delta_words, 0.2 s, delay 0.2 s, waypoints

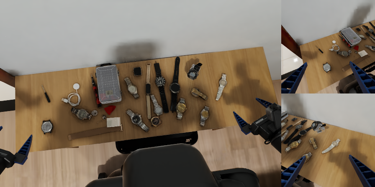R 404 879 147, -41 57 71, 87 -1 50, 101. L -407 770 41, 22 59 77, 96 -1 -27, 101. Camera 1031, 0 97 22, 100 0 0

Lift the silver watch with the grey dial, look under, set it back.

R left 4 down 19 away 22 ccw 14 tipright 19
